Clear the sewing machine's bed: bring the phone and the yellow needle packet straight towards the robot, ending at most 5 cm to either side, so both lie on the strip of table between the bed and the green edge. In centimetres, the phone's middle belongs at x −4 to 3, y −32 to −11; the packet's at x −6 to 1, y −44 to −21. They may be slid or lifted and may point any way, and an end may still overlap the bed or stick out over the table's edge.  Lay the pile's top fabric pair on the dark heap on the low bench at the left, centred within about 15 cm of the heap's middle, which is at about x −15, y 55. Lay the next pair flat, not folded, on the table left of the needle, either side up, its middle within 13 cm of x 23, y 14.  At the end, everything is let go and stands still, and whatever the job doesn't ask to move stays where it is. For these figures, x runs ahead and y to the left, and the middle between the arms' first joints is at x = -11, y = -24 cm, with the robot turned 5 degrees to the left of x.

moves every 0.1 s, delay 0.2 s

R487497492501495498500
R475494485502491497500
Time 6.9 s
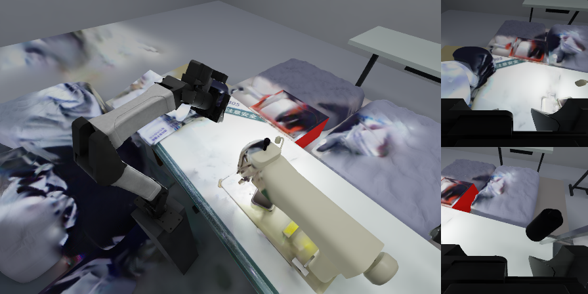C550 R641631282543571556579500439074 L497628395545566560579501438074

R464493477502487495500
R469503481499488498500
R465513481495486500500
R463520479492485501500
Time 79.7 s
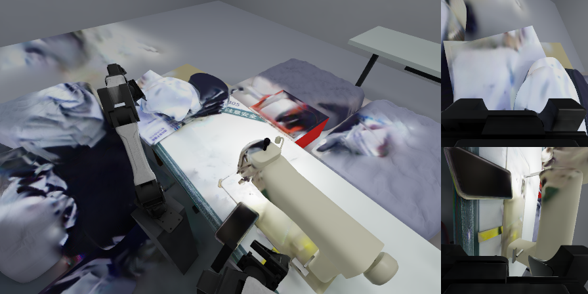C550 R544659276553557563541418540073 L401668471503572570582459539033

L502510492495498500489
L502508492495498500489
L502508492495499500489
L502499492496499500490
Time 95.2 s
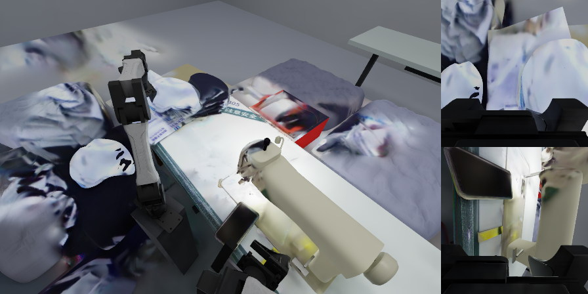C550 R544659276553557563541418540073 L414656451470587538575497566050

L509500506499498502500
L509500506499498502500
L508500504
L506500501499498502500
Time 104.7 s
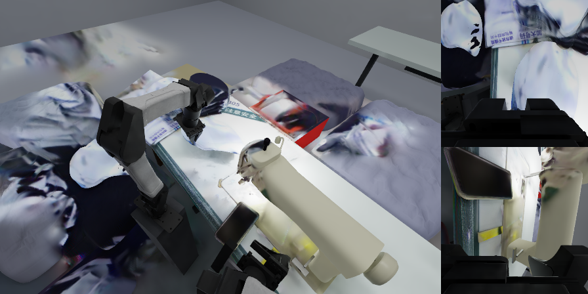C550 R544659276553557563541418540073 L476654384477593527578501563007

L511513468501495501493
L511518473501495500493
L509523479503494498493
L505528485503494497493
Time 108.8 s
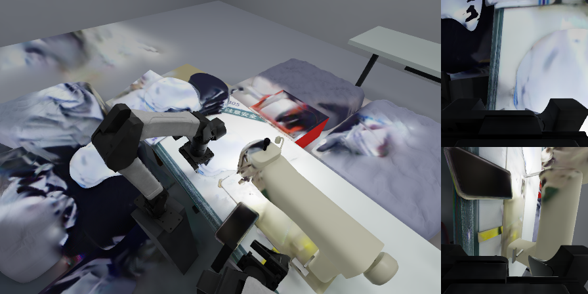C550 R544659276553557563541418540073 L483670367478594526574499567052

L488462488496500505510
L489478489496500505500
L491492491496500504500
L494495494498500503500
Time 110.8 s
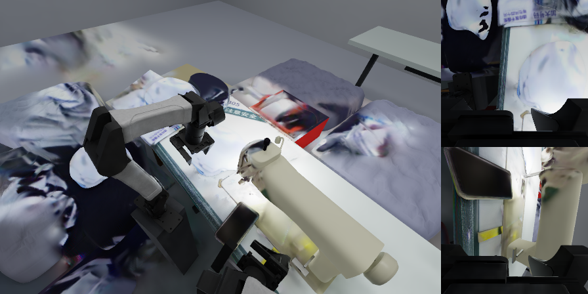C550 R544659276553557563541418540073 L480654364477594524574501567074

hold
hold
hold
hold
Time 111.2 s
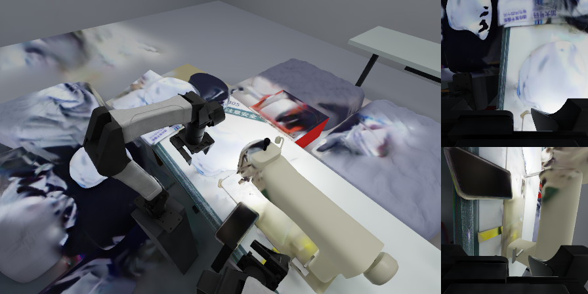C550 R544659276553557563541418540073 L480654364477594524574501567074

done
